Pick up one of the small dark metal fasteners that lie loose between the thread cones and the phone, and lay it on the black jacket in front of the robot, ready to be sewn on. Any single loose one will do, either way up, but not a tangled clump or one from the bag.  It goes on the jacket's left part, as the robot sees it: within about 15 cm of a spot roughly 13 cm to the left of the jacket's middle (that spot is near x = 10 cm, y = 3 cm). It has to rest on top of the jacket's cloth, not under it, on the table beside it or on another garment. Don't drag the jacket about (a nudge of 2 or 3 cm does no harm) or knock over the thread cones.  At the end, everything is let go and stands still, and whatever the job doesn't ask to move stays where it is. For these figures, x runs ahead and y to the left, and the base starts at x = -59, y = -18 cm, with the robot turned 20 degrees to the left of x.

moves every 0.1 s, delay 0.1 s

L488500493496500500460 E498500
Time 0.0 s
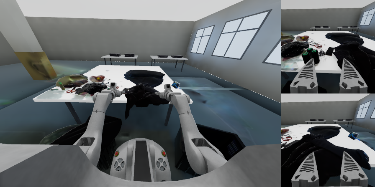C531 R560613441495543590600500505119e553592283 L444608440497542591600501503119e436591284 E500530

L477501487491500500460
L468499483488500500460
L467498483488501500460
L466497483488501500460
L465497483488500500471
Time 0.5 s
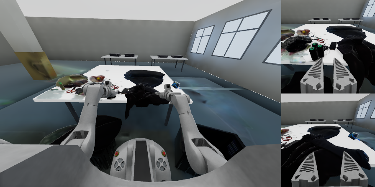C531 R560613441495543590600500505119e553592283 L431610432499559581600501501027e426585288 E500530

L465497482488500500487
L460499480487499501496
L453500473484498502500e418428501
L442500464482496502500e423422500
L435498459480495501500e432418498
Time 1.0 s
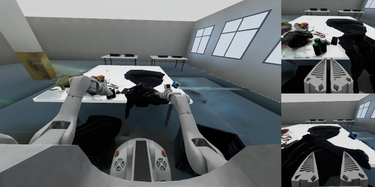C531 R560613441495543590600500505119e553592283 L426611426502569572600499498014e407570290 E500530

L431496454480493501500e442421496
L430493453481491501500e453427494
L433492454483491500500e463436492
L442491457486490500500e473450490
L452490464490490501500
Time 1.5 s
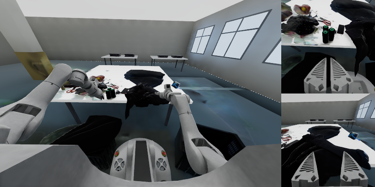C531 R560613440495543590600500505119e553592283 L406611408499586552600497506014e390546288 E500530

L468494468492492500500
L477498467492493500500
L477497467493492500500
L473490470494491500500
L475490470494491500500
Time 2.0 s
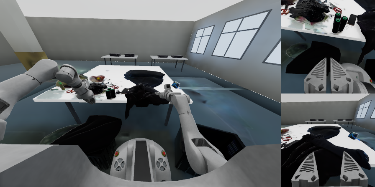C531 R560613440495543590600500505119e553592283 L397613389496593536598497518014e383529282 E500530

L476487472495491500500
L478485473496492500500
L480485475496492500500
L483485479497493499500
L486479488500493499500
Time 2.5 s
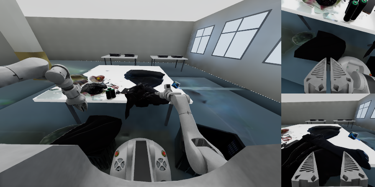C531 R560613440495543590600500505119e553592283 L389614371493597522595500530014e381514277 E500530

L489483490500495499500
L494481501502497499500
L495487500501497500500
L495494494499497500500
L497486501
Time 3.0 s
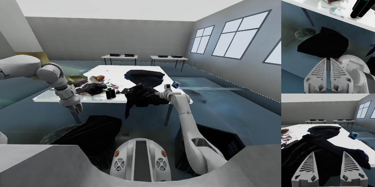C531 R560613440495543590600500505119e553592283 L385613364493598518593501536014e380507274 E500530

L497488502501498499500
L497494498
L497494499500498500500
L498496496
L497492500500499500500
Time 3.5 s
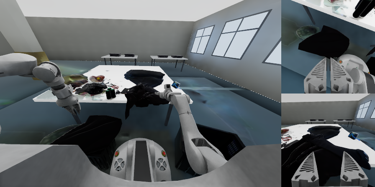C531 R560613440495543590600500505119e553592283 L384612362493598516592501538014e380504273 E500530

L498494501
L499496502
L501498501
hold
hold
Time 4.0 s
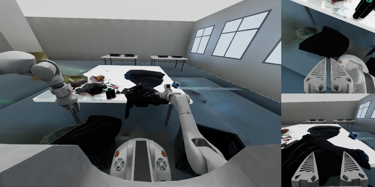C531 R560613440495543590600500505119e553592283 L384610362493598516592500539014e380503274 E500530

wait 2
B505500495
B510499489
B515498484
B519498481
B521497480
B521496480
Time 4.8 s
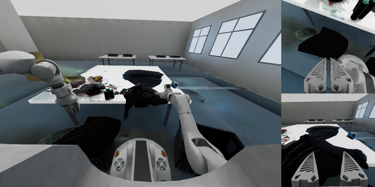C531 R559611441496543590600500504119e551591284 L382609364493598516592500538014e379501275 E500530

B521496480
B521495480
B521495480
B521495481
B522495481
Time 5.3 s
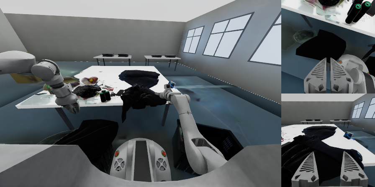C530 R561611445496543590600500505119e553591288 L384609368493598516592500538014e380501278 E500530

B522495481
B522495480
B522495480
B521495480
B521495480
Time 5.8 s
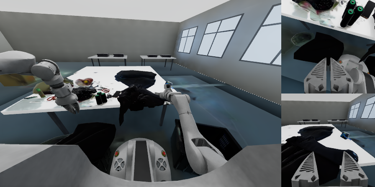C531 R561614441496543590600500505119e553593284 L384611364493598516592500538014e381504274 E500530

B521495480
B521495480
B522495481
B522495481
B522495481
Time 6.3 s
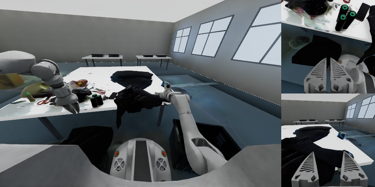C531 R558613441495543590600500505119e551592283 L382610363493598516592500539014e379503273 E500530

B522495480
B522495480
B522495480
B522495480
B521495480
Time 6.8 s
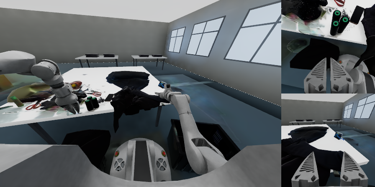C531 R564610441497543590600500504119e555590283 L387608365493598516593500537014e382500276 E500530

B521496481
B521496481
B522496481
B522495480
B522495480
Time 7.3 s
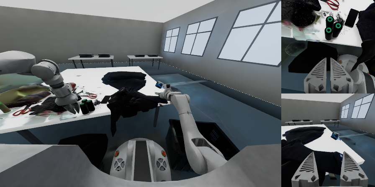C531 R559612443495543590600500505119e552591285 L383609365493598516592500538014e379502276 E500530

B522495480
B522495480
B522495480
B522495480
B522496481
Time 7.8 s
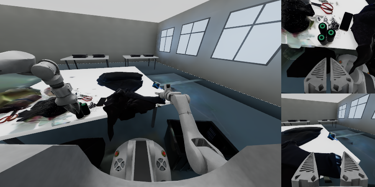C531 R560613442496543590600500504119e552593284 L383611365493598516593500538014e379503276 E500530

B522496480
B522496481
B522496480
B522495480
B522495480
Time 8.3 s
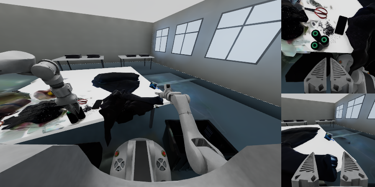C530 R559610442497543590600500504119e550589284 L381607366493598516593500537014e377500276 E500530

B522495480
B522495480
B522496481
B522496481
B522496481
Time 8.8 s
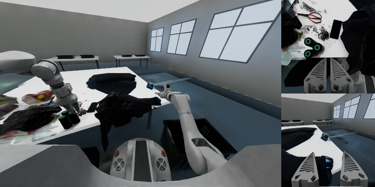C531 R562612442495543590600500505119e554591284 L385610364493598516592500538014e382502274 E500530

B522496480
B522495480
B522495480
B522495480
B522496481
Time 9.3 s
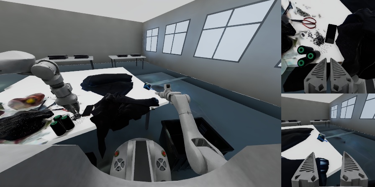C531 R558614441495543590600500505119e551594283 L382612363493598516592500538014e379504273 E500530

B517497486
B513497492
B508498496
B505498498
hold
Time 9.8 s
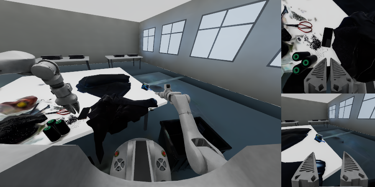C531 R557613441495543590600500506119e551593283 L381611361493598516592500539014e379503273 E500530

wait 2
L497515501498495498500
L493529502496490497500
L493529500495490497500
L494530501495491497500e512496528
L494531502495491497500e515495532
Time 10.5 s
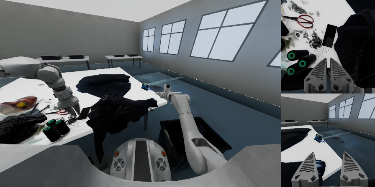C531 R557613441495543590600500506119e551593283 L379623360496600508586499551014e381504279 E500530

L493520509497491499500
L496510507499495499500
L496514501498496499500
L497516500497496499500e512501520
L498516499497496499500e513501521
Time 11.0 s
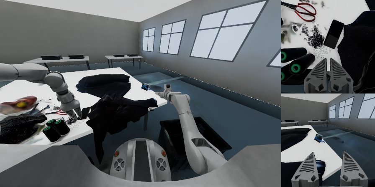C531 R557613441495543590600500506119e551593283 L377631362499600503580499560014e386504290 E500530

L497509504499497499500
L498506506499497499500
L499509500498498500500
L500509500499498500500
L500508501499498499500
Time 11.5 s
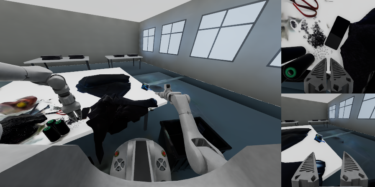C531 R557613441495543590600500506119e551593283 L375635363499600501577500563014e390505296 E500530

L499508501499497499500
L501506500
L501503500
L501501501
L501501501
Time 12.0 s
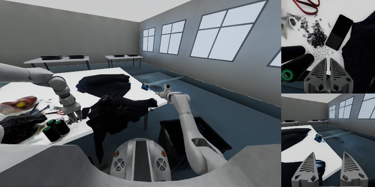C531 R557613441495543590600500506119e551593283 L375637363500600500576500565014e392507299 E500530

L502501501
L502501501
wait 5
L498510503
L497517505
L495520502
L496514499
L497509497
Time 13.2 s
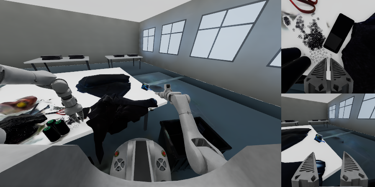C531 R557613441495543590600500506119e551593283 L375643365501600501575499566014e394510302 E500530

L498506497
L498504498e497508499
L498503499e497508498
L495506492
L495505493
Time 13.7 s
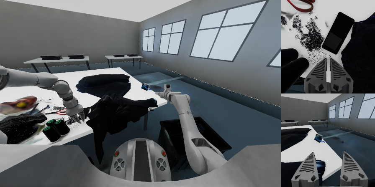C531 R557613441495543590600500506119e551593283 L375645366501600501575499566014e394513303 E500530

L497502496
L497503496
L497503496
L497502496
L497502496499501500492
L497502496499501500492
L496503495e498505498
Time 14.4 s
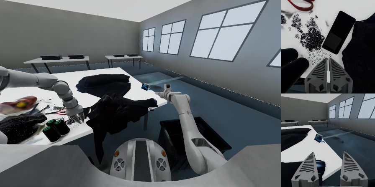C531 R557613441495543590600500506119e551593283 L375645366502600501575498566002e394513303 E500530

L496502495499501501505e497505497
L496502492498500501505
L498499494499500501505
L499500494
L499500496
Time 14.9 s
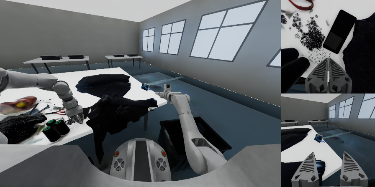C531 R557613441495543590600500506119e551593283 L375645365501600501576499565002e393514302 E500530

L498500497
L498500498
L497500498499501501512
L497500498499501501512
L498500498499501501508
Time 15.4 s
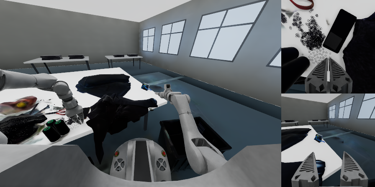C531 R557613441495543590600500506119e551593283 L375645365501600501576499565011e393513301 E500530

L498500498
L498500498
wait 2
L498500500
L497499501
L497499502
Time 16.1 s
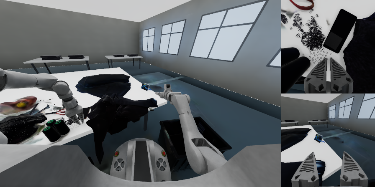C531 R557613441495543590600500506119e551593283 L375645364500600500576500565013e393514302 E500530

L498500502
L500501502
L500501502
L500502502
L500502501e497504497
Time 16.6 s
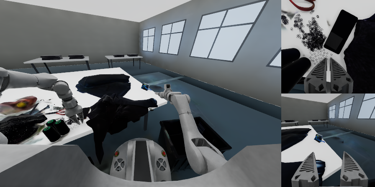C531 R557613441495543590600500506119e551593283 L374645365500600500576500565013e394514302 E500530

L501502500e496504497
L499504496
L499503498
L499503498
L499503498500500500494
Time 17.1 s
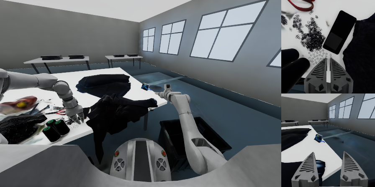C531 R557613441495543590600500506119e551593283 L374645366500600500576499565013e393515302 E500530

L499503498500500500494
L499500498
L500499500
hold
hold
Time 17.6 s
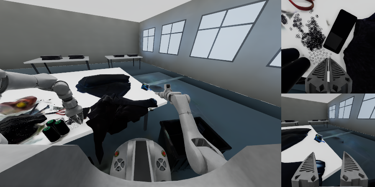C531 R557613441495543590600500506119e551593283 L374645365501600500576500565004e393515301 E500530

L499499501
L499499501
L499499502
L499499502
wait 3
L499499501500499500510
L498499500500499500510
L500499501500500500507
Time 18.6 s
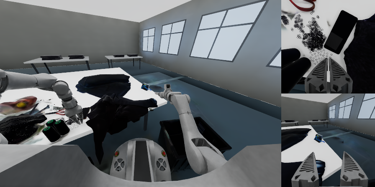C531 R557613441495543590600500506119e551593283 L373645365500600500576500565012e393515301 E500530

hold
L501500500
hold
L500501500
L500502500
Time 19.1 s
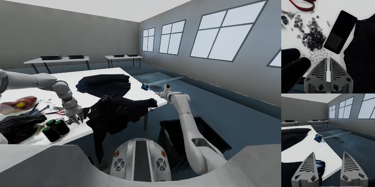C531 R557613441495543590600500506119e551593283 L374645365500600500576500565013e393515302 E500530

L501503500
L501503499
L500504499
L500504500
L500503499
L501503498
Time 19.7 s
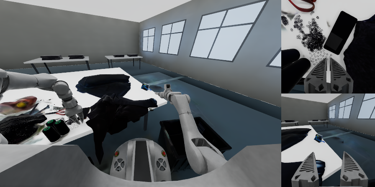C531 R557613441495543590600500506119e551593283 L373645365500600500576500565013e393515302 E500530

L501503498499500499493
L501503498499500499493
L502504498
L503503498
L503503498e496501496
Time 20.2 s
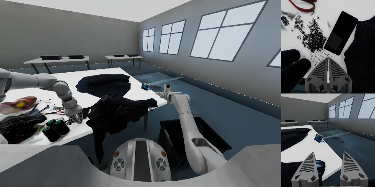C531 R557613441495543590600500506119e551593283 L373645365500600500576500565003e394516303 E500530

L503503498e496501496
L500505493
L500503496
L500503496
L499503496
L499503496
L500503496
L500503496
L499503496
L499503496
L500503496
L500503496
L499500494499501501511
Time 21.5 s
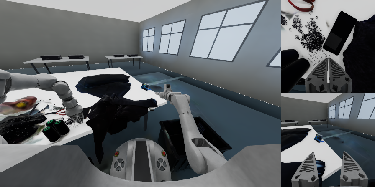C531 R557613441495543590600500506119e551593283 L374646366501600501575499566003e393516302 E500530

L499496492499501502511
L499497494499500501508
L498498499
L499499501
L502500501
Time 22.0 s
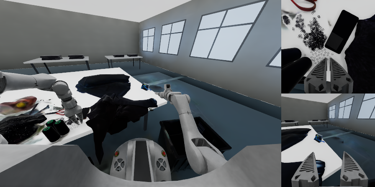C531 R557613441495543590600500506119e551593283 L373645364499600499576501565013e392515300 E500530

L502501501
L502502501
L501502501
L501502501
L501502501
L501503500
